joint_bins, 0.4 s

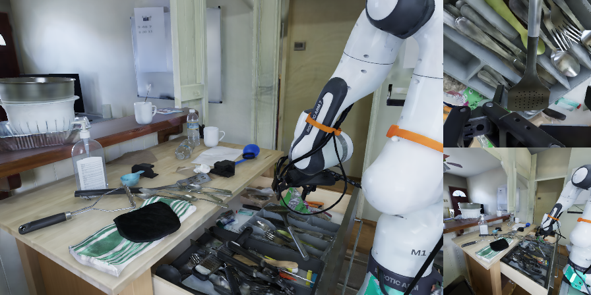R joints -20 -5 -12 -166 -13 178 25, 362 -202 -22, 24 -14 -96, 69 72 6, 88. Camera -41 641 452, 62 -73 -30, -76 -65 -1

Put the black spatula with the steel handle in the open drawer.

128 118 128 127 129 119 127 255
